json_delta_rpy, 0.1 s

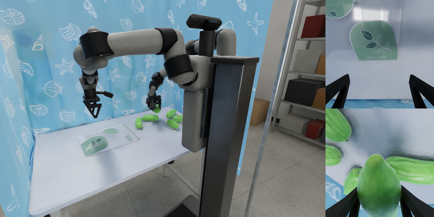R 450 -104 109, 5 -35 -93, 67 71 -23, 49. L 410 343 201, -1 -1 -100, -99 12 1, 79. Camera -454 592 530, 72 -60 -34, -64 -77 0

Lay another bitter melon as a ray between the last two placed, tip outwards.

{"right": {"position": {"x": -10.4, "y": 10.8, "z": -3.4}, "rotation": {"roll": 0.0, "pitch": -0.3, "yaw": -7.6}, "grip": 0.07}, "left": {"grip": 0.88}}
